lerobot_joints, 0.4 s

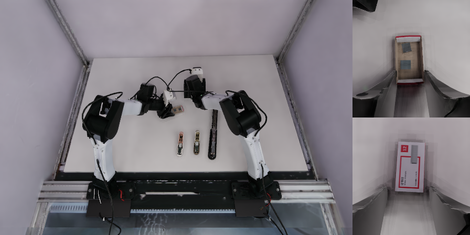R joints 30 131 83 12 22 16, 522 -66 19, 84 6 -54, 7 -100 0, 55. L joints -21 119 63 8 43 36, 397 51 20, 23 -82 -52, -96 -27 1, 35. Camera -167 -6 957, 49 3 -87, 0 -100 -3
{"right_j1.pos": 29.7, "right_j2.pos": 131.0, "right_j3.pos": 83.0, "right_j4.pos": 12.0, "right_j5.pos": 21.6, "right_j6.pos": 15.6, "right_grip.pos": 64, "left_j1.pos": -21.0, "left_j2.pos": 118.8, "left_j3.pos": 63.3, "left_j4.pos": 8.5, "left_j5.pos": 43.5, "left_j6.pos": 35.7, "left_grip.pos": 41}

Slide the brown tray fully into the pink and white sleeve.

{"right_j1.pos": 29.9, "right_j2.pos": 133.2, "right_j3.pos": 85.5, "right_j4.pos": 15.0, "right_j5.pos": 26.1, "right_j6.pos": 16.3, "right_grip.pos": 64, "left_j1.pos": -21.0, "left_j2.pos": 118.8, "left_j3.pos": 63.3, "left_j4.pos": 8.5, "left_j5.pos": 43.5, "left_j6.pos": 35.7, "left_grip.pos": 38}
